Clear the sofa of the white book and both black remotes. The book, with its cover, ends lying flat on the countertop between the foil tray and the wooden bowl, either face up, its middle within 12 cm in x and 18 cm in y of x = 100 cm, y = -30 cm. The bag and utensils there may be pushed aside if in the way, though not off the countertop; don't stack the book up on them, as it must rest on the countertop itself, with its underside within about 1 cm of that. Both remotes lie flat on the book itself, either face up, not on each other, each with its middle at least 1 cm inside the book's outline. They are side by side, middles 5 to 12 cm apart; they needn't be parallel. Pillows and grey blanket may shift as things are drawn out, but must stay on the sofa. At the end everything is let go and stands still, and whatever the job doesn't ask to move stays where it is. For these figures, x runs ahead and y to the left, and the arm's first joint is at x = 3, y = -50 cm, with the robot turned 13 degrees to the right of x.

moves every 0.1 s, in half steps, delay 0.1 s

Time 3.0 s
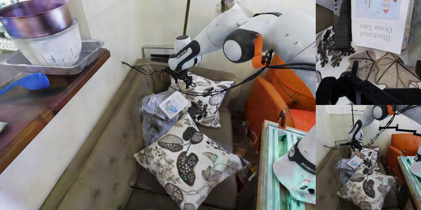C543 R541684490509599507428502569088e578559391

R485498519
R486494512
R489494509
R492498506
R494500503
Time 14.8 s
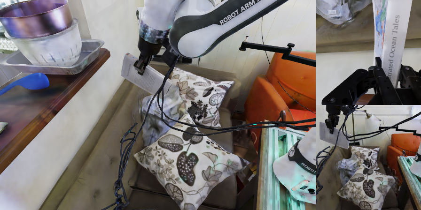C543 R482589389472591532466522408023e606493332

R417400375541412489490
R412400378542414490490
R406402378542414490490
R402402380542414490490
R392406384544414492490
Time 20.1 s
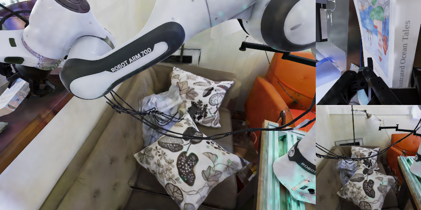C543 R399586354429570511570572493048e559526342

R569538491
R565532493
R561528494
R555520494
R555522497498506496500
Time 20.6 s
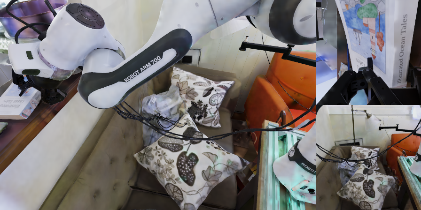C543 R403590353428569510569572494048e561523342

R555520497497506494500
R556520496498506493500
R552518497498506493500
R548516496498506493500
R544516497498506493500
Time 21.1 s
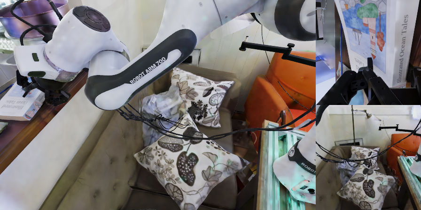C543 R405590353428569511569573494048e562521342

R541516497497506494500
R540516499497506494500
R538516498497506494500
R537516499498504493500
R530514498
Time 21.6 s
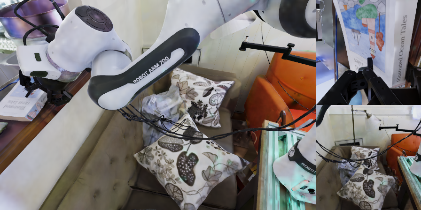C543 R408591353429570511569572491048e563520341

R518512495
R510510495
R503512497
R499510499
R494506500
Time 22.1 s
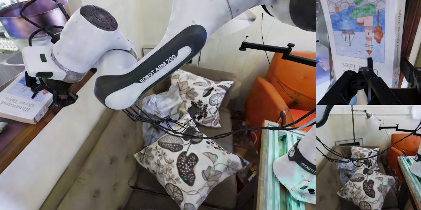C543 R411592353431571512570570491048e565518341

R494502500
R493502502
R493502502
R493502502
R493500502
R492500500
R492500500
R492500500
R492500500
R494500500
R496500499
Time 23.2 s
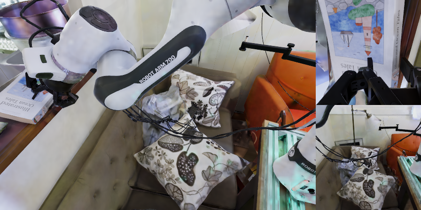C543 R410592353431571512571570491048e565518341

hold
hold
hold
hold
hold
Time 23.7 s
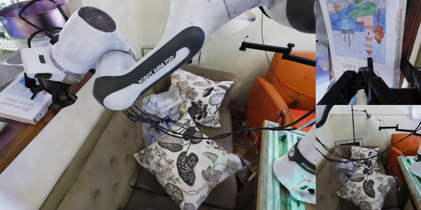C543 R410592353431571511571570491048e565518341

hold
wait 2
R499506513500500500540
R494512527500500500540
R488518541500500500537
R483522550499500501528
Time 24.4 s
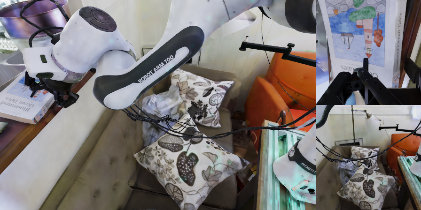C543 R410593356431571512571570492068e564519342

R480524539499500501519
R479524525499500501510
R479524508
R480522498
R483514495
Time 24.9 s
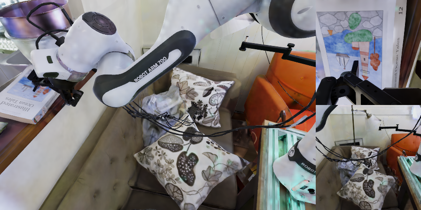C543 R408598362431572512571570492087e562523345

R487508496
R496512493
R504514490
R511518488
R518520487
R525524485
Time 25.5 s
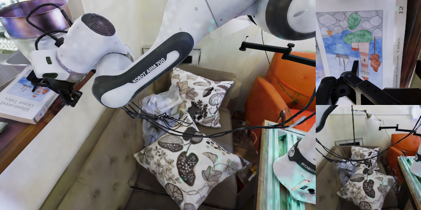C543 R407598362430571512570570492087e562523346

R531526485
R538528483
R545530482
R543530483
R541528483
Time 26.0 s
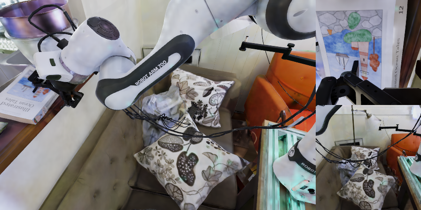C543 R408598361429569511569572493087e562523346

R538528486498504496500
R535526486498504496500
R534526488497504494500
R531524488497504494500
R527522492
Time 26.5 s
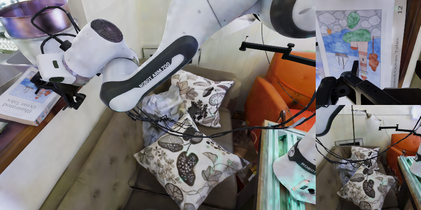C543 R410599360429569512569572492087e563521345

R521522495
R515520495
R513518498
R510518498
R507518498
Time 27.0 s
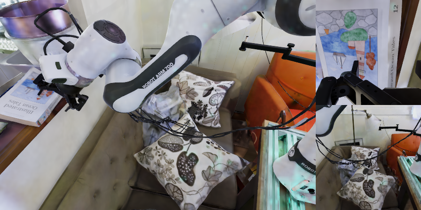C543 R412600359429570512569571491087e564520344

R506516500
R504516498
R504516498
R504516498
R504516498
R504516498
R503516500
R503516500
R503516500
R503516500
R499500499
R494486500
R476482502
R460478504
R453488506
R449498507
